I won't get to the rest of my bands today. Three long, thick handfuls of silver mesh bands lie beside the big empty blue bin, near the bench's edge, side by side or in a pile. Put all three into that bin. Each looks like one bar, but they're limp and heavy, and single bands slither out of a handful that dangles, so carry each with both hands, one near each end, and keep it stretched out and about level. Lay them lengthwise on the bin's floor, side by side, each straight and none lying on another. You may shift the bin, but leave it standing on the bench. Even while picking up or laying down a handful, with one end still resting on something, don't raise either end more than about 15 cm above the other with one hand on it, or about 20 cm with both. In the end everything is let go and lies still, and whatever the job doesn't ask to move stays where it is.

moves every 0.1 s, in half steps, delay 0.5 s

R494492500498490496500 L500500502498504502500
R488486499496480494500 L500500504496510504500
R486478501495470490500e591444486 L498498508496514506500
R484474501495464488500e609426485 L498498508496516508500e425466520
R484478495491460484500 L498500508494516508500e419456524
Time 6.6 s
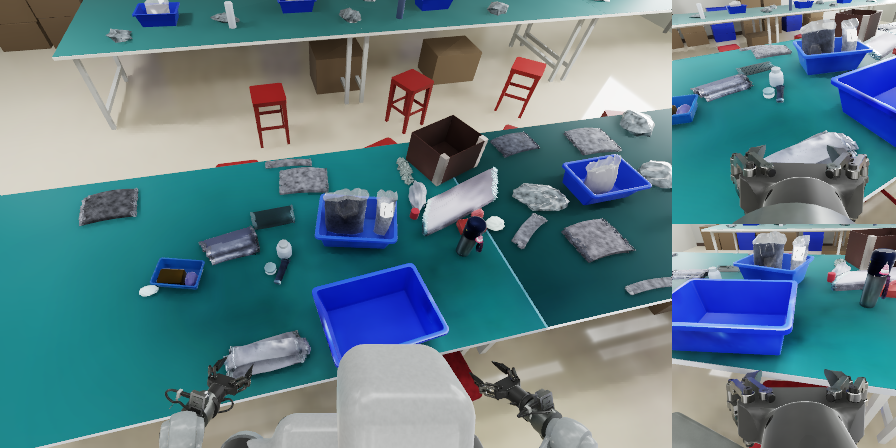C551 R622792337466559573591502541090e593771215 L432788341523555580596499473089e427750195

R482476497491462484500 L498504504492516508500
R482472501493462484500e597422517 L496502506494516508500
R480470501493462486500e597410519 L496500508494516508500e432458533
R482478497491462486500 L496500508494516508500e428450536
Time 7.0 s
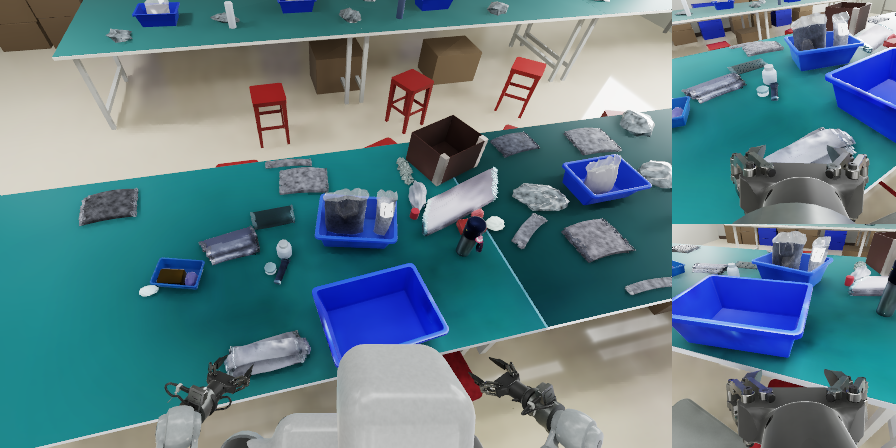C551 R619788338458561567584499554090e601767214 L432788341528558577594501465089e421748198

R482474499493460486500 L496502506492518510500
R484472501493460486495e578412544 L498502506492518508495
R484472501493462484495e578394544 L498500508494516508495
R484476499493462484495 L496500508494516508500e450452540
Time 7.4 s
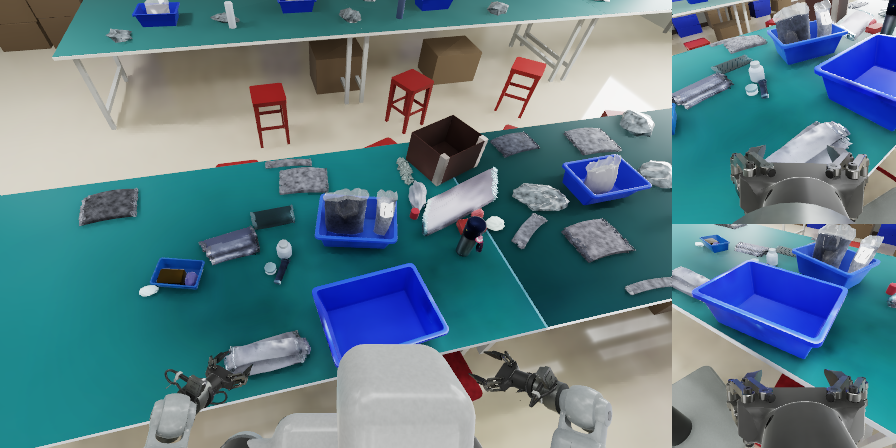C551 R614782337448570549564494577090e622752218 L432788343534563570588504453089e405741204

R482476499493462484500 L496500508494516508500e448444543
R478474501491462486500e553390563 L494504506494516510500
R472476501491460486500e547388570 L496504506492518508500
R458486504491462486500 L496504508492520508500
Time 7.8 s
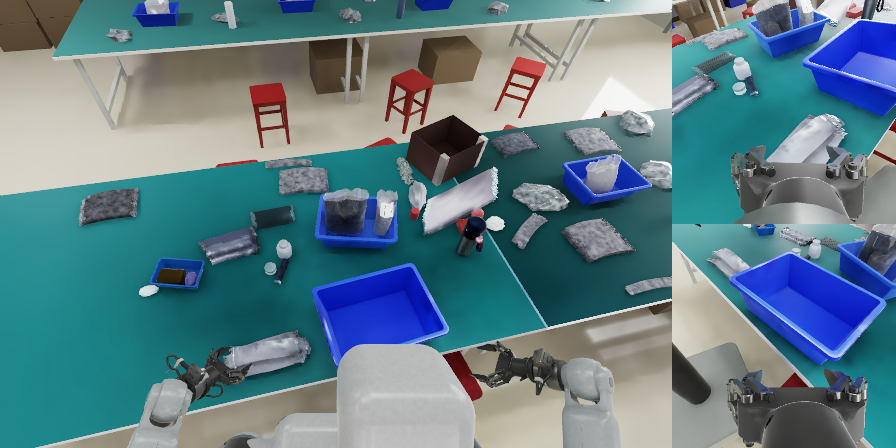C551 R610776337444576531541493591087e637735225 L432788344538569562582506442086e394733212

R444490505493464486500 L494504510494518510500e461456552
R429498509495474490500 L494508508494516508500e470456545
R421506510496482494500 L494510506494514506500
R423510510496486496500 L492510506496510506500
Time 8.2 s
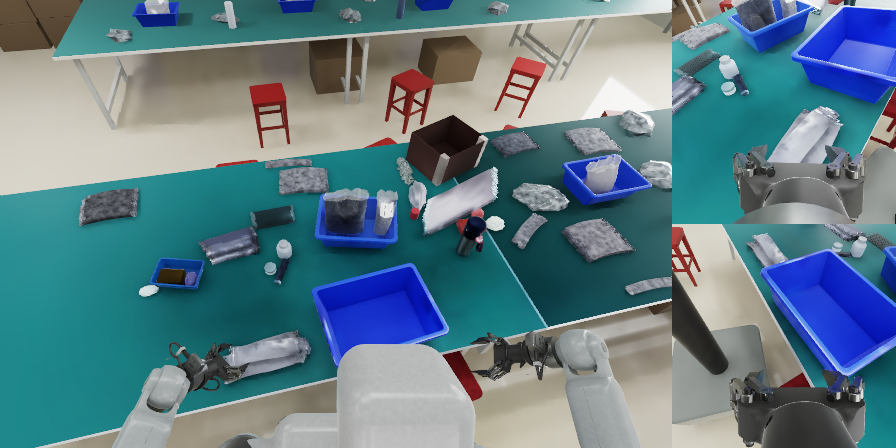C551 R606770337445583513515494599085e647718236 L432788345542574553573507432085e385725220

R425512512498490498500 L494508506496510506500
R425516512498492498500 L496508504496510504500
R425516508498494500500 L496508506496508504500
R423514510498494500500 L496510504496508504500e489476527
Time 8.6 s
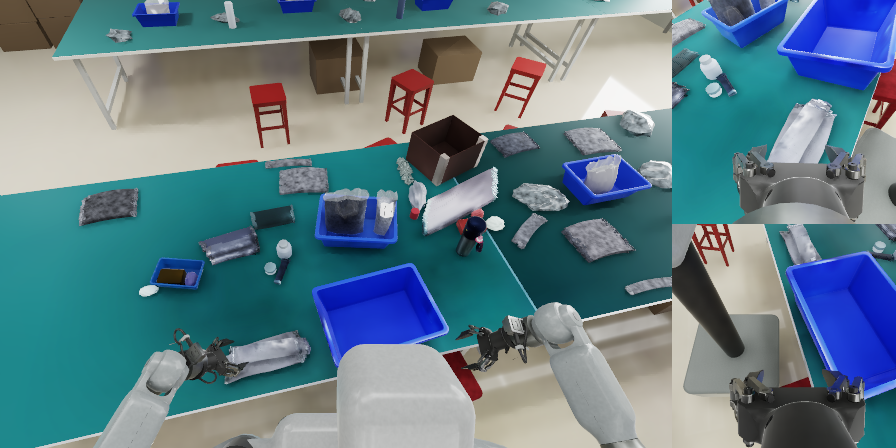C551 R594769340450587501498497600085e651708249 L431789347544578545564507424085e379718229

R425516510498494498500 L496512504496510504500e489476529
R425516508500494498500 L494512504496508504500
R423516508500494500500 L494510504496508504500
R423516508498494500500 L496510502498510504500
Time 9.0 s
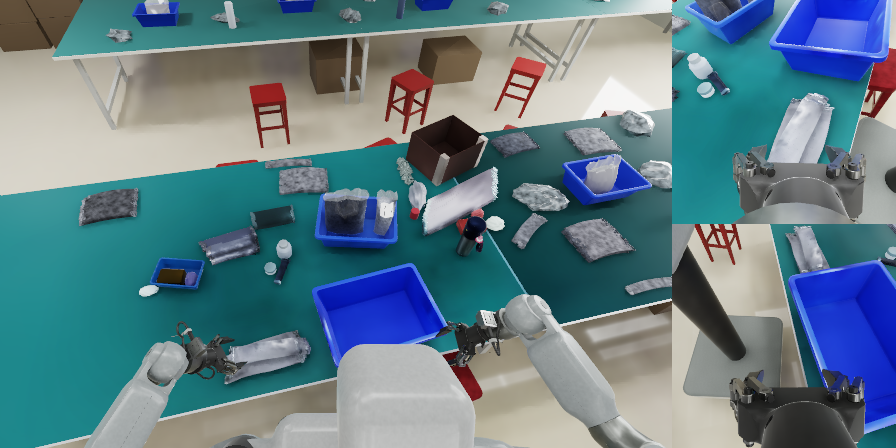C551 R580771343451587499493498600085e652706259 L430791348544580540559507420085e376716235

R425516508498494498500 L496510504498510504500
R423516508498494498500 L496510504496508504500
R422516508498492498500 L496510504496508506500
R425516508498492500500 L496510502496510506500
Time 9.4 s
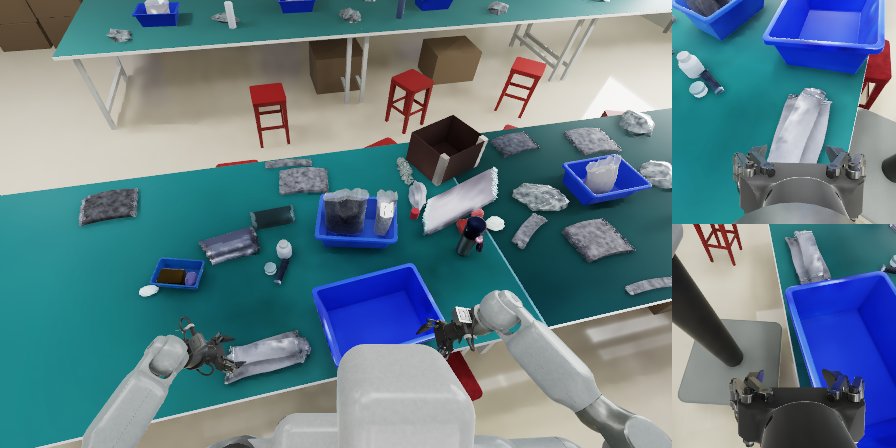C551 R566774346452587498492498600085e652705271 L430793348545582535554506416085e374712240

R425516508498494500500 L496510502496510504500
R427516510 L494510504496508504500
R425516510498494498500 L494512504496508504500
R425516512498494498500 L496510504496510504500
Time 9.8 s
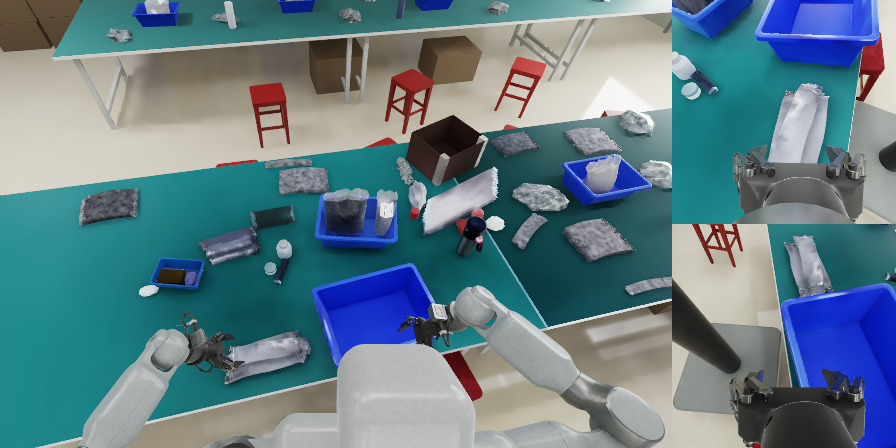C551 R552777349453588496489498599085e649704284 L429794349544584530548506413085e373711245

R423514512 L496512502496510504500
R425514510500494500500e456484574 L496510504496508504500
R425514510500494500500e450478574 L496512502496508504500
R427514516500494496500 L496510504496510504500
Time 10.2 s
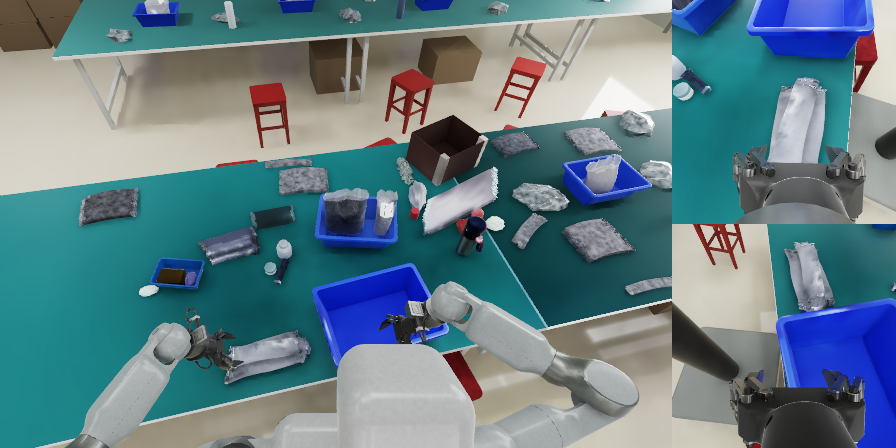C551 R540779351453588495487499599085e645704296 L428796350544586526543506410085e372709250

R427514514500494496500 L496512502496508504500
R425516512 L496510504496508504500
R425520510e437480563 L496512502496508504500
R425520510498496500500e433472561 L496512504496508504500
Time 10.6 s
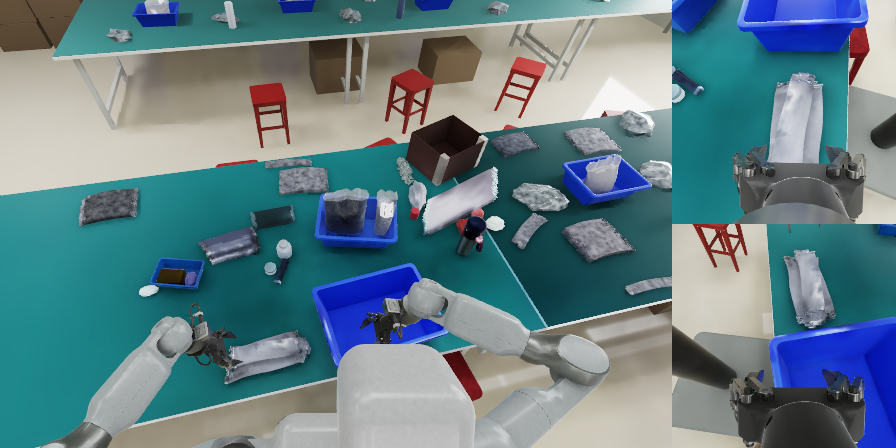C551 R524783354453588493485500599085e636703312 L427798351543588521536504407085e371708256

R433524515500494498500 L496514502496508504500
R431528517 L494516504498508504500
R431532511e430488549 L494516504498506504500
R434538507e426482546 L496518504496504502500
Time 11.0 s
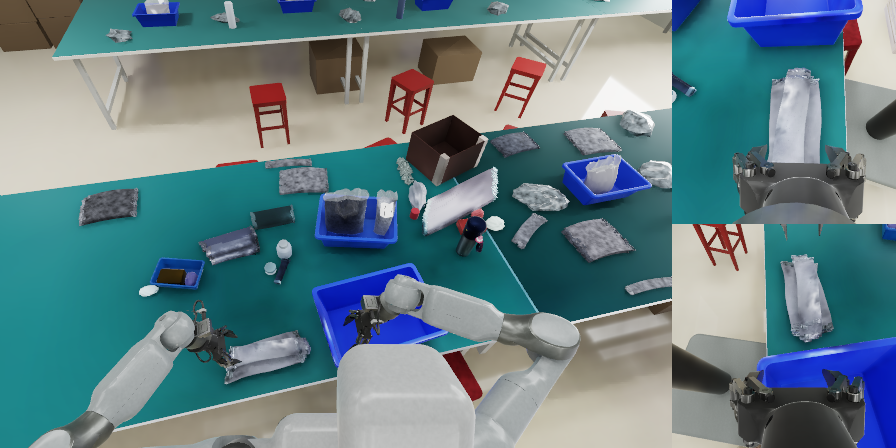C551 R511785357454589492483500599085e627702323 L427799351542589516531503405085e371706260

R439542513 L498520506498504502500
R441542513 L496520506498504502500
R440546507e426500536 L496520504
R444544505e426490532 L496520504498502502500
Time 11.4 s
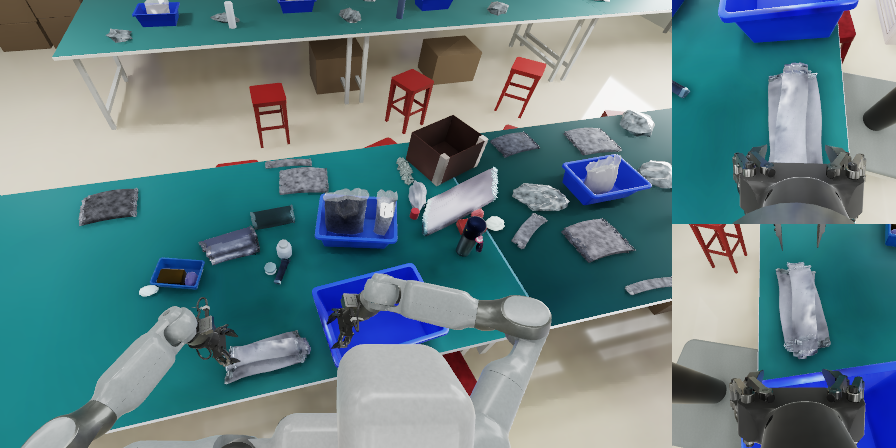C551 R496790360454588490482501598085e614700335 L426802352540591512526502403085e371705265

R458540508 L496518502
R463530510 L498514502498502502500
R478518503e461488512 L500508500
R482516499e463480510 L500506502
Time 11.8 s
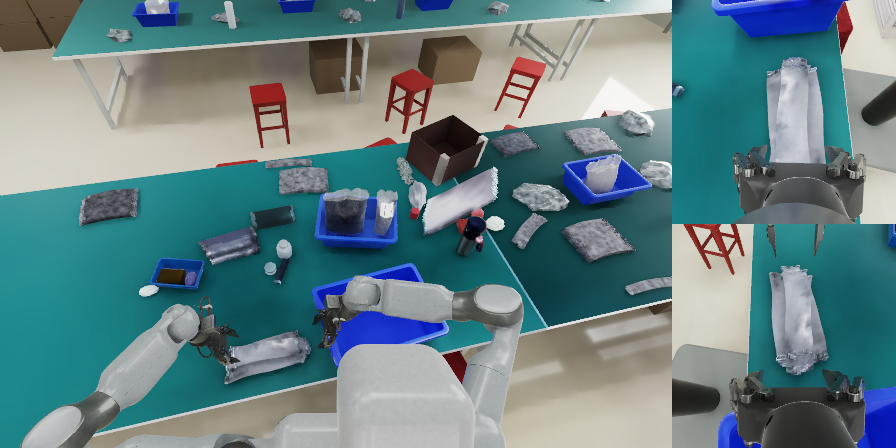C551 R484798362454588491482501598085e601700342 L425805354540591510523501403085e371704270

R486514507 L500508502500502500500
R482514507 L500508500
R484512503 L500506500
R486512499e472488507 L500506500
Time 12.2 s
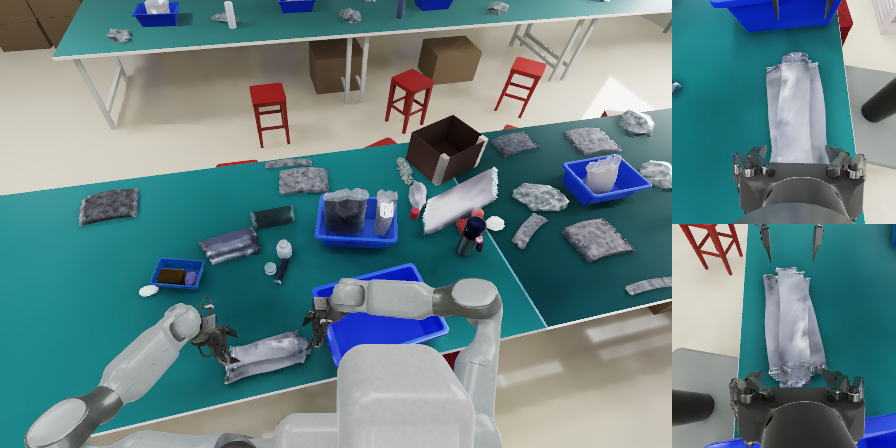C551 R477804363454588490481501598085e592699345 L425808354539592509522500402085e371703272

R488510501e472484505 L500506500
R494508506 L500504500
R492506506 L500504500
R490506504 L500504500
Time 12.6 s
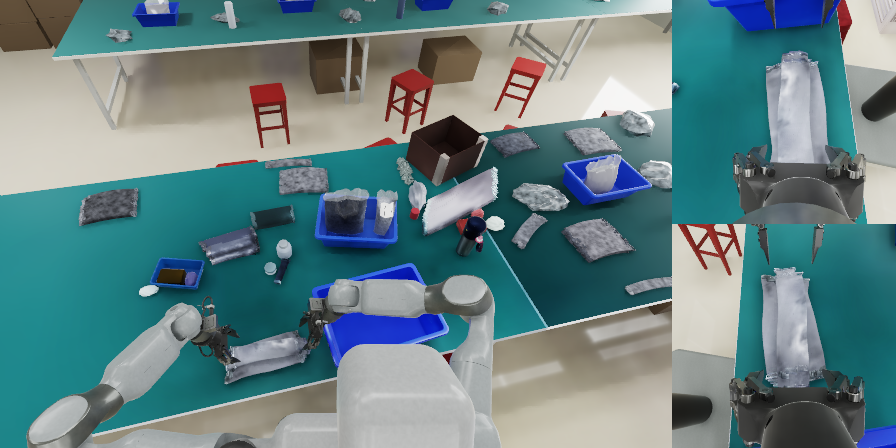C551 R475807365455589491481500598085e587697347 L424809355539592509521500402085e372703273

R490506502 L500504500
R494504500e486494503
R496502498e488492501
hold
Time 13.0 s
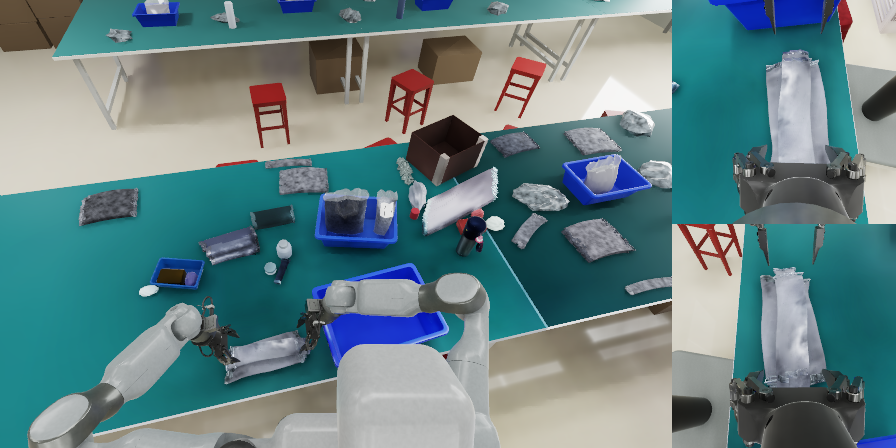C551 R473808365455589491481501598085e584696347 L424809355539592509521500402085e372703274

hold
hold
hold
R486526497500500504500 L508528500498502500500
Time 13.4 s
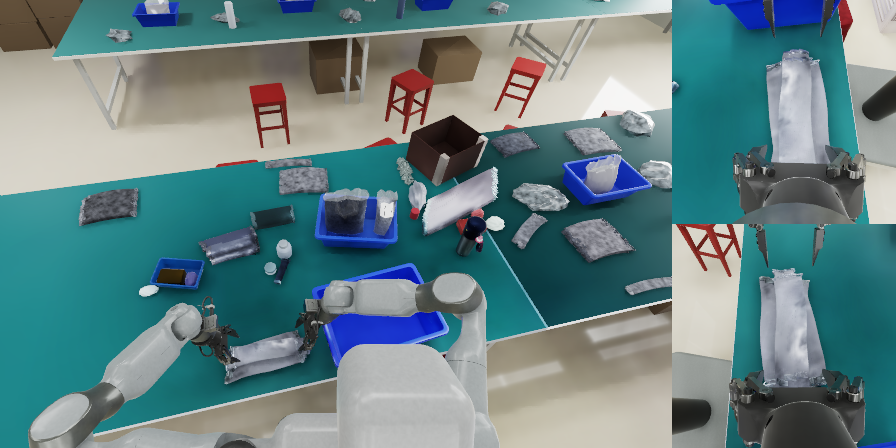C551 R472809365455589490481501598085e582696348 L424810355539592509521500402085e372703274

R472552495498500510500 L518554503498504500500
R483550489496502506500 L512544499
R492556492498502504500 L504546498
R490564496 L502560502
R496560492 L502554494
R498542492e500546498 L498534494
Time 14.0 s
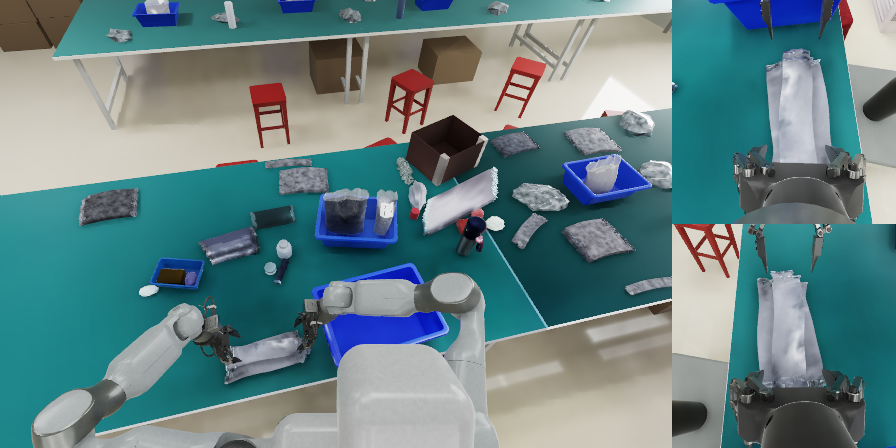C551 R469812365452587491480500598085e580698348 L426815356539592508520500402085e372703278

R498528498e506542496 L498524500
R500520498496502502460 L498516500500502500460
R504510498496502502460 L498506500500500500460
R502502502500502500460 L498500500500500500460
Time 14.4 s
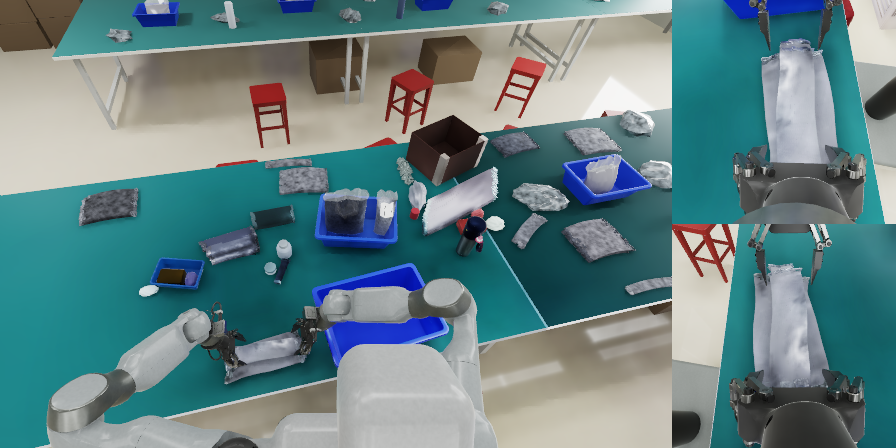C551 R467822365450586491481500598085e579706349 L428824356539592507519499402085e374704284

R502502500500502500460 L500500500500500500460
R502502498500500500460 L498500504502500502460
R502502498498500500460 L498500504502500502460
R502502498498500500460 L498500504502500500460
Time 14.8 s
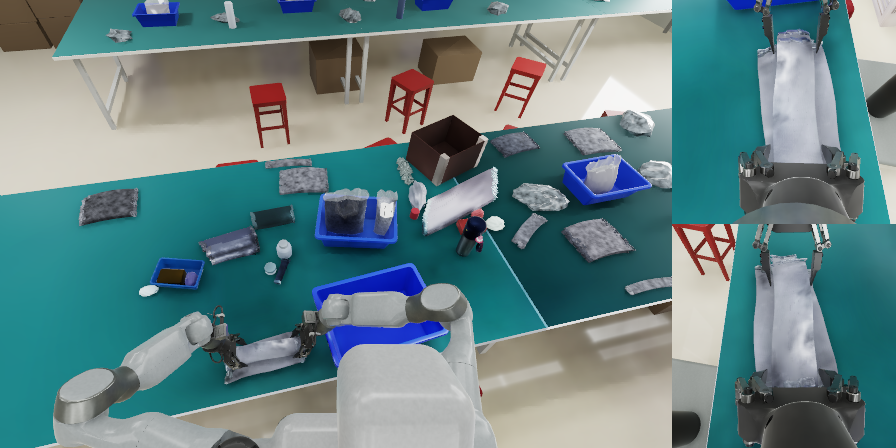C551 R467827364450586490481500598065e578712348 L427828356539592507519499402066e374704287

L498498504500500500460
R502470498 L498468504
R502440498 L498438502
R500418506 L500422508
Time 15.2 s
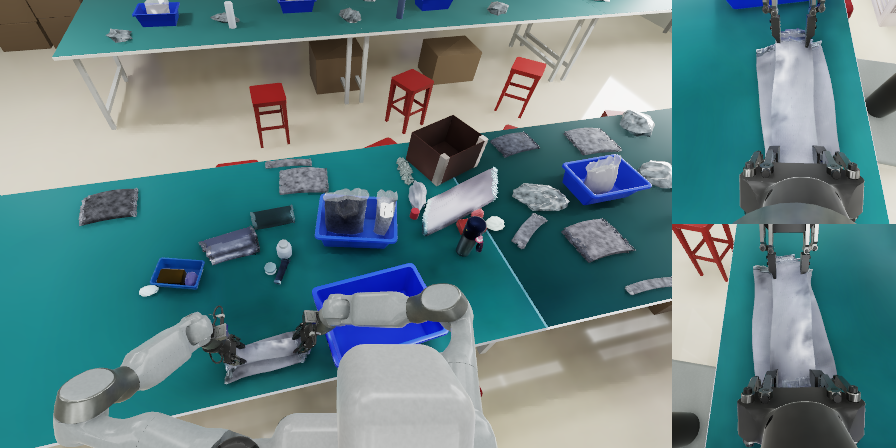C551 R467827364449586490481500598044e579712348 L427828355539592506519499402044e374704287

R501416512 L500422510
R502430508 L500432508
R502440508 L500442508
R502466506 L500468506
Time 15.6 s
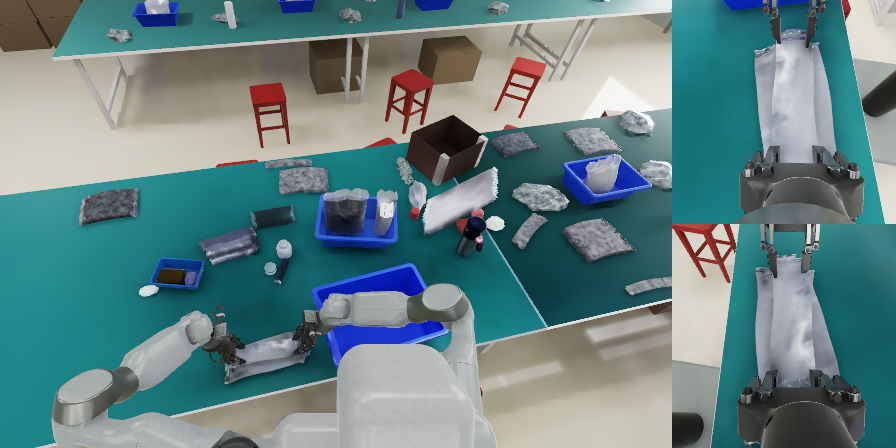C551 R467822362450586489481502598044e580710348 L427823354539592505518498402044e374704284

R502484506 L500486506
R502494504 L498496502
R502496504 L498496502
R500496504 L498496504
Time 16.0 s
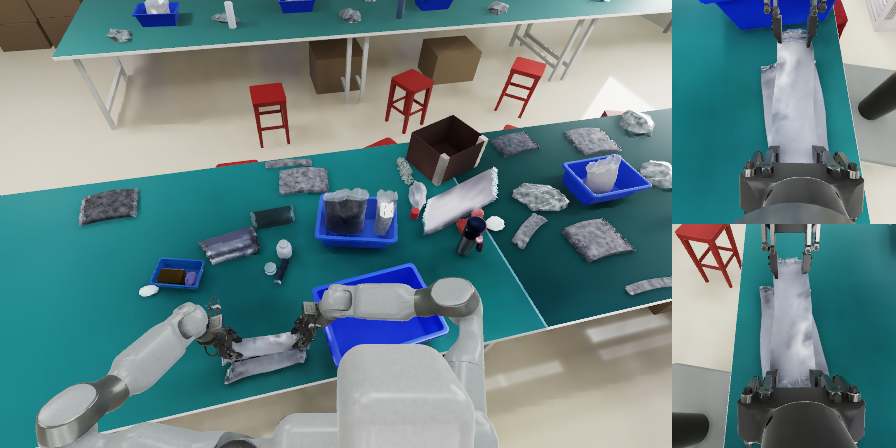C551 R467809363450586489481502598044e583703348 L427810355539592506518498402044e372703278

R500496504 L498496504
R500496504 L498496502
hold
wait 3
R518472509 L516472509
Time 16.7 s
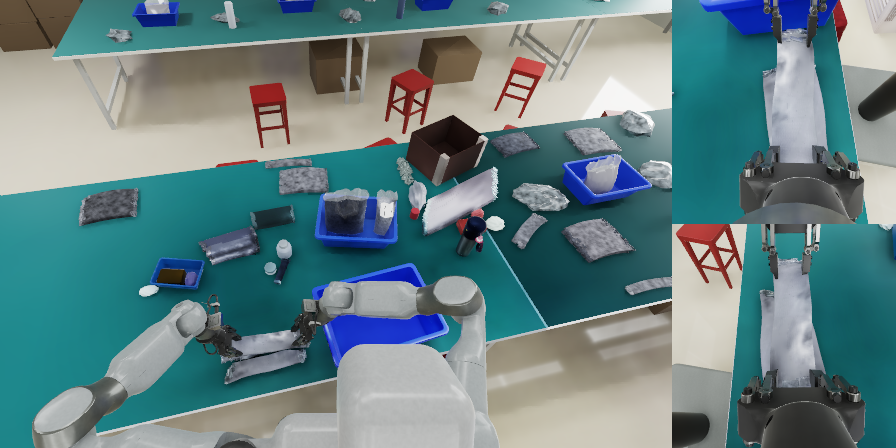C551 R467807364449586489481501598044e584701348 L428809355539592506519499402044e372702277

R533444518502500500490 L531442516502498500490
R548418532504500500490 L547418530
R556410533 L555412531
R566414539504498498490e543422472 L564416537504498500490
R572420544e542424470 L570420540
R580430546504498498490 L576430540504500500490
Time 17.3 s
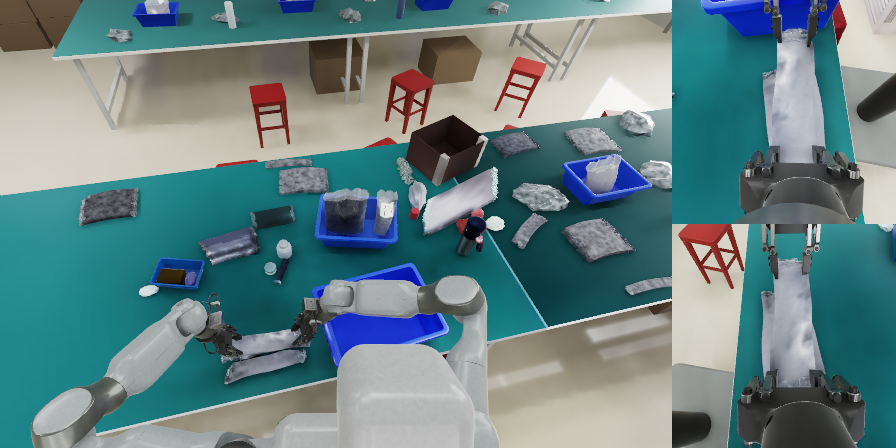C551 R469802365449586489481501598044e586697347 L430803356539592507519499402044e372702277

R584436548504498498490 L580434542504498502490
R578456546 L574456540
R572472544504500500490 L568472539504500500490
R564484537502498500490 L560484533e527464555
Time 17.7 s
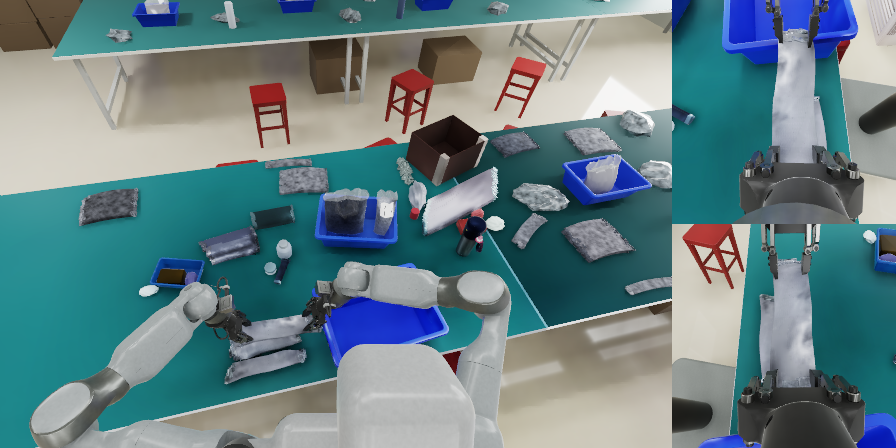C551 R481785372450586490479500598044e595685342 L442787362539592508522500402044e374698283

R566496535 L561498531502498500490e531462558
R564508539502498500490 L560508535
R564516535502498498490 L561514531502498502490
R566518535 L561516531
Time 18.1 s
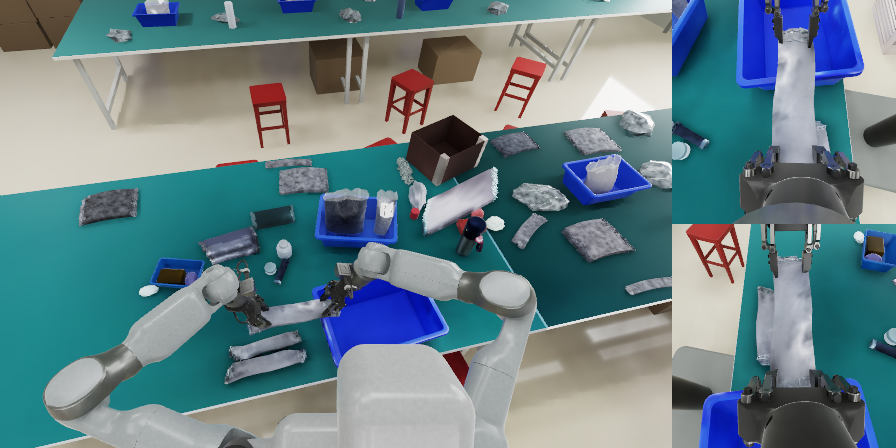C551 R496776380451587491478498597044e602678337 L457777370538592510523502403044e378693294

R566520535502498500490 L563518531502498500490e545472560
R566522535 L563518531e551464561
R564522533502500500490 L559516531502498502490
R566522535 L560518533
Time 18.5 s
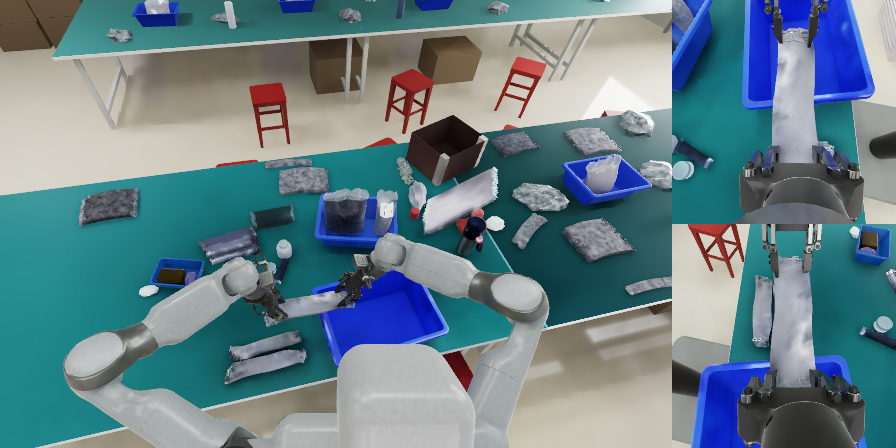C551 R507776386452587491476497597044e607678335 L468777376538592512524503403044e383688304

R566522533500498498490 L563520531e557482555
R568524535 L563518531502498500490e563476553
R564522537502498498490 L558516533
R564522535 L560518533502498502490
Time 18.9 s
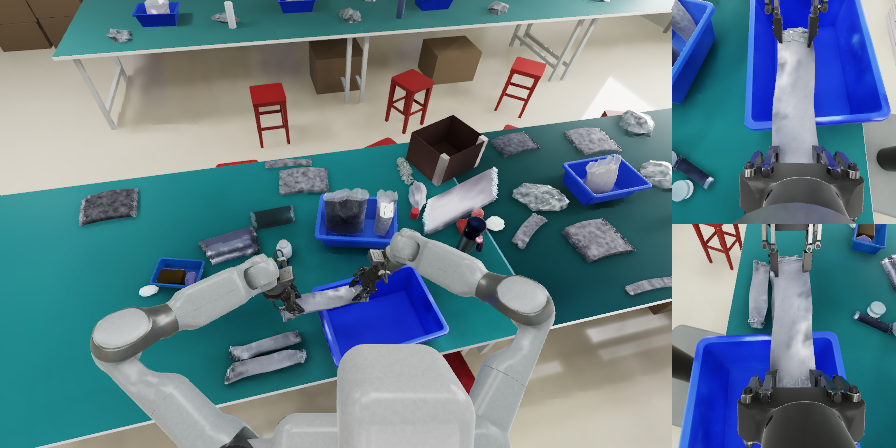C551 R519779393452587492475495597044e610680333 L481781382537592514526504403044e392684316

R566522535502498498490e510528500 L563520531e568488545
R568524535e510530502 L563520531502498500490e574482544
R564522537 L558518535
R558534533502500500490 L553530531502496502490
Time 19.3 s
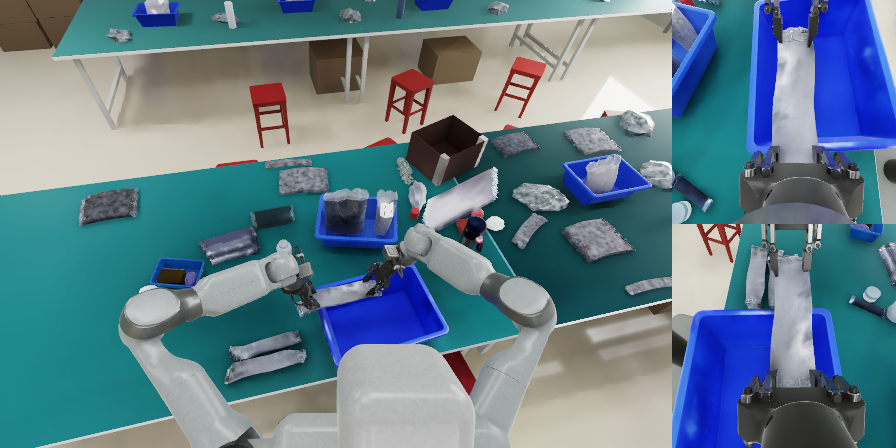C551 R532782400453588492473495596044e612682333 L493784388537592515527505404044e403682327

R557546531 L553544529e570506536
R553552525502498498490 L547550522e573500532
R541562522 L535556520
R531570518 L525566517502498500490
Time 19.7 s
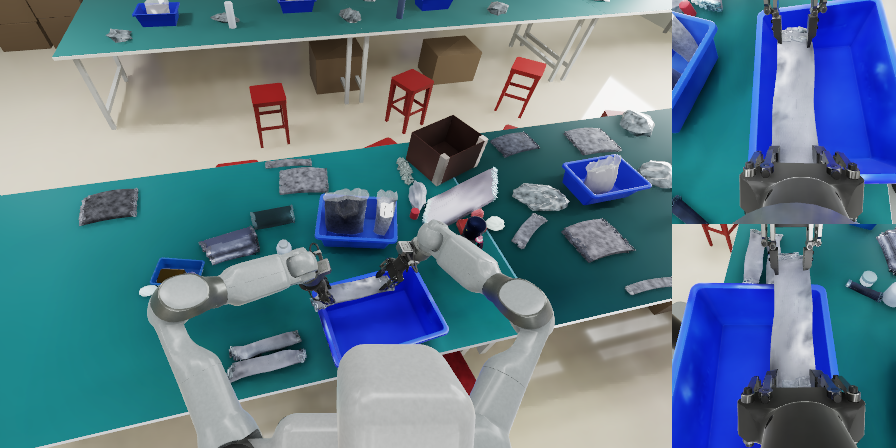C551 R544786407454588492471494596044e613687334 L506787394536592517528506404044e416680335

R527576513 L521574511
R522578509 L518576507e547528520
R518580507 L512576507e547528516
R512580505 L506576504
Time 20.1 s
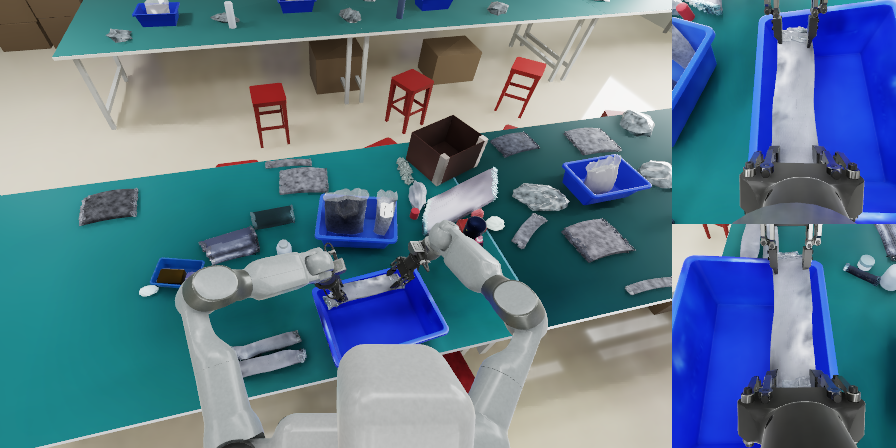C551 R556794413454589493471492595044e611694336 L518796401536591518529508405044e430683342

R506580502 L502578500
R504582500 L498580500
R500576498 L496574498
R500568498 L496566498
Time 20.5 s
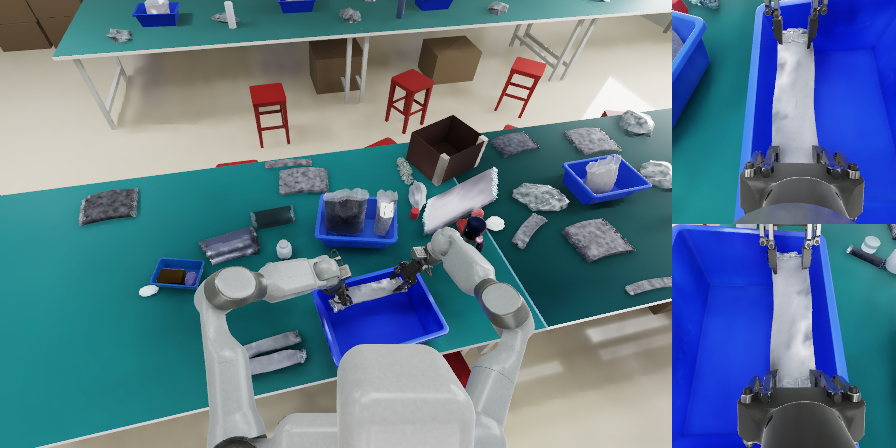C551 R560806415454589493471492595044e608702338 L522808402537591519530508405044e437690346

R500562500 L496560500
R500538500500498500518 L496538500500498502517
R500518498500498500518 L496518498500498502517
R500506498500498500516 L498506498500500502515
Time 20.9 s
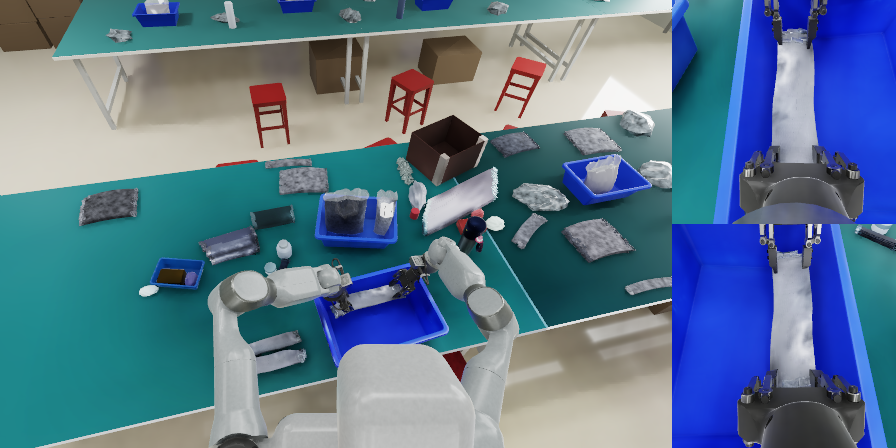C551 R561821416454589493470492595044e604711340 L523822403536591519530508405044e442698348

R496506496500498500505 L502504494500500500506
R496506496 L502504494e496508500
R494504496 L502504496
R494504496 L502504496
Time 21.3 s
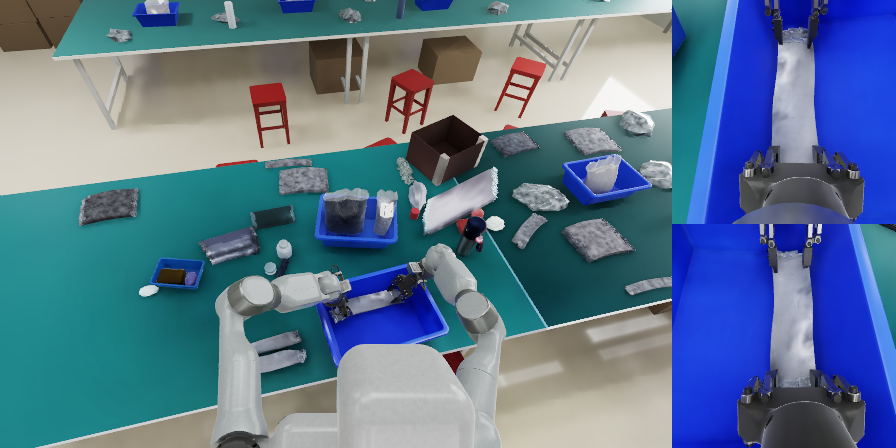C551 R561830416455589493470492595055e599719341 L522831403535591520531509405055e444704349

R498472494 L500472494
R500440494 L502440492
R506402502 L504406500
R508386504 L504392498
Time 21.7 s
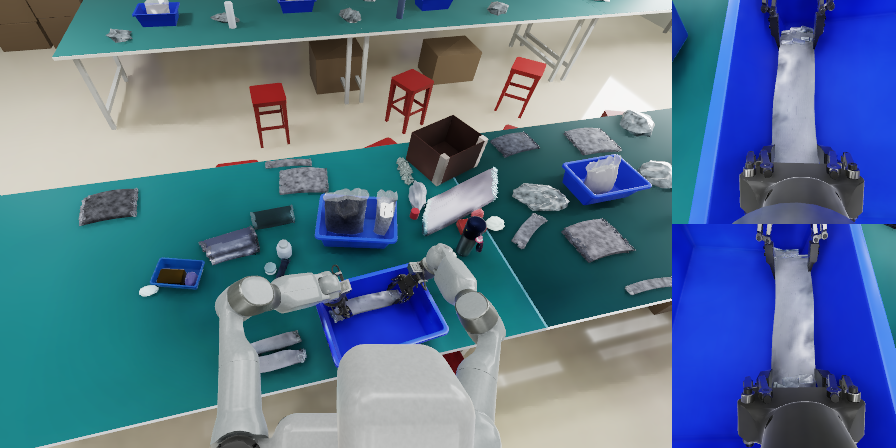C551 R561830416455589493470492595060e600718341 L522831403535591520531509405060e443704349

R506390502 L504396498
R506400504 L504408500
R506442502 L504448498
R504476504 L502480500
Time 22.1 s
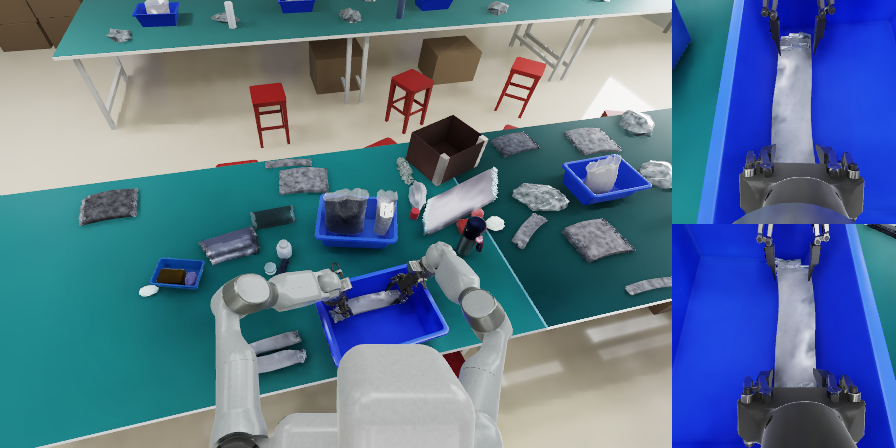C551 R560821415455589492469493595060e604711340 L522822402535592520531508405060e441698348

L500500496
hold
hold
hold
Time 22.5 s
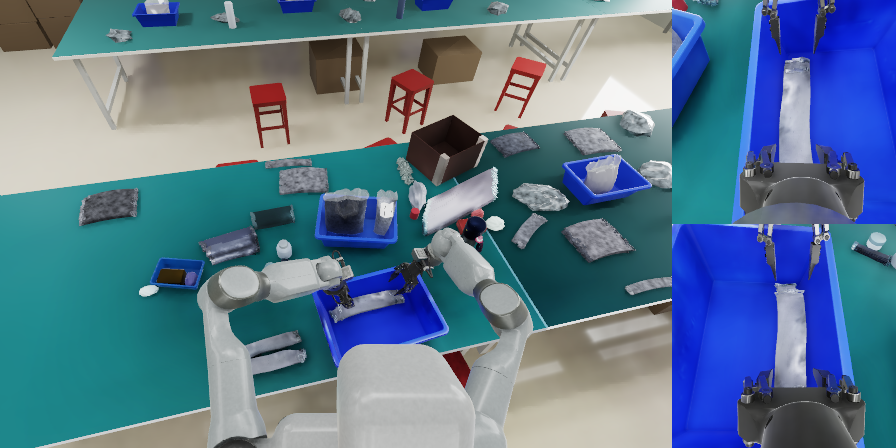C551 R561805415455589493469492595060e609701338 L522806402535591520531509405060e438688346

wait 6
R477480485 L475482487
R455462470 L451462472498502500500
R434442461500500502500 L430444464
R430436456 L426438456e446420455
R426432454 L422438450498502500500e451414447
R424432454500500502500 L422436452
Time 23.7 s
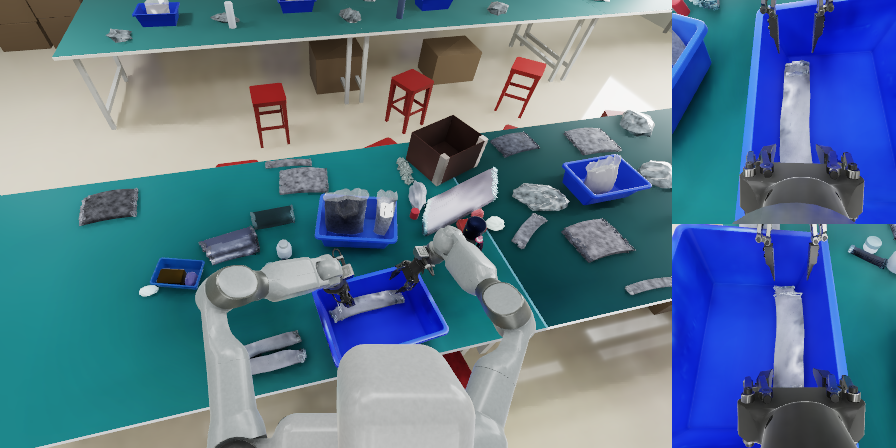C551 R560803414455589493470493595060e610698337 L521804401536591519531508405060e434684344

R430444458 L428452458498502500500
R438458463 L438464461
R444468467 L444472465e474452455
R442482465500500502505 L442484465498502500505e480456457
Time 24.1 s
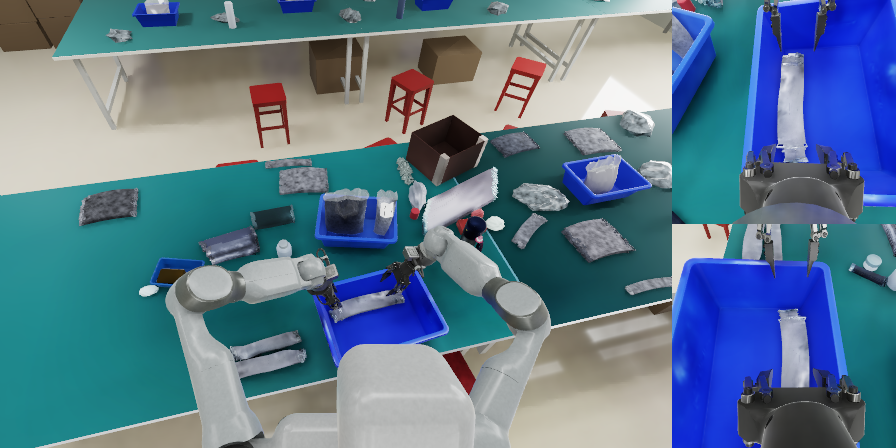C551 R547792405455589492471493596060e614690333 L506792393536591518530507405060e423674336

R438494463500500502505e500500500 L436496463498502502505
R436502459 L434504463
R436510461 L438508463498500500500
R438520459500500502500 L440514463
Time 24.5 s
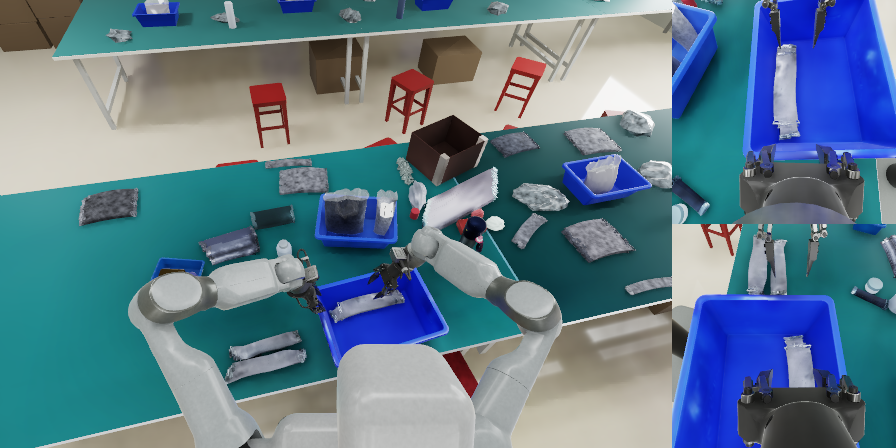C551 R536784399454589492472494596060e615684331 L494785386537592517529506405060e413666327

R438524457 L440520463498500498500
R438524455 L440520463
R436524459498498502500 L438520463498502500500e468502462
R436524459 L442518463e470502464
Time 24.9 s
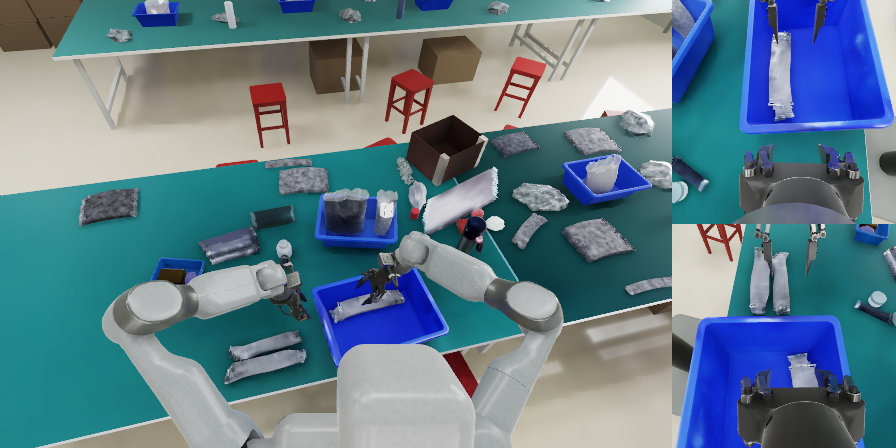C551 R525782392453588493473493596064e615683331 L482784379536592516528505404064e407661319

R438526457 L440518465498500500500
R438524455 L440520463
R438524457498498502500 L440520465498500500500
R438528459498500502505 L442524465496500500505
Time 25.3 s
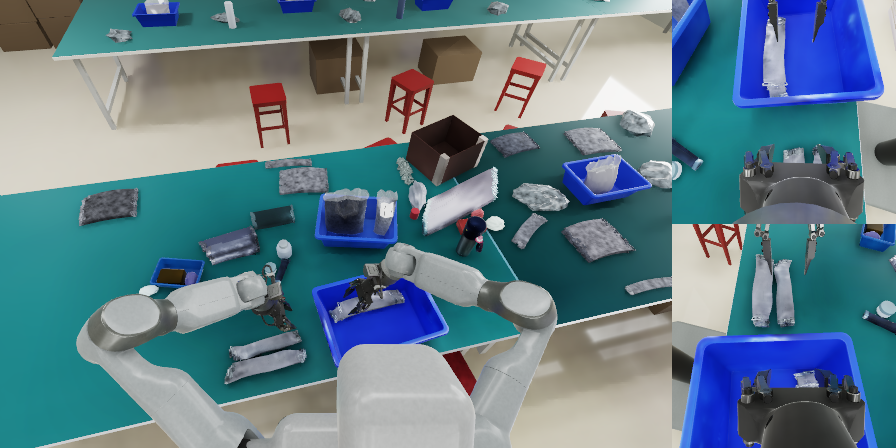C551 R513786385453588494474493596064e612684333 L469788372537592515527504404064e398662311

R440534459498500500505 L442528467498500498505
R440536455 L441530469e466528460
R442540457 L443536471498500500500e468530464
R446546459498498502500 L447540473
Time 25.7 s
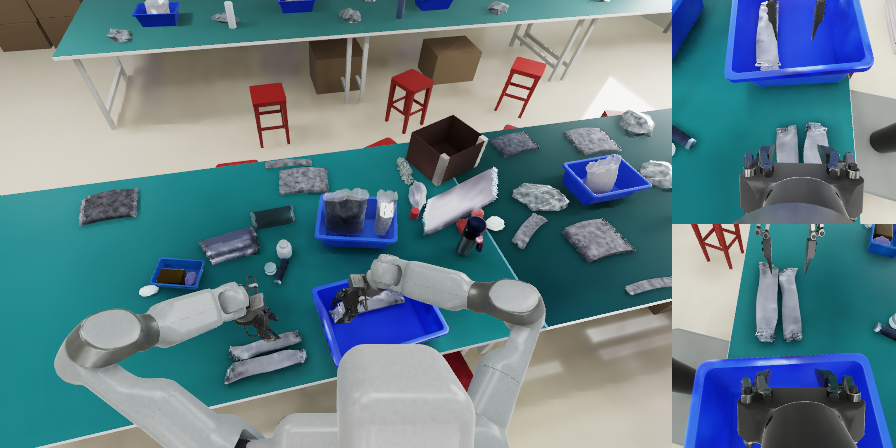C551 R501791377452587493475493596064e607687337 L456793363537592513526503404064e391664302

R448550461 L447542473
R448552461 L447546469
R448552463498500502500 L449546475498500500500
R454548468 L453542478
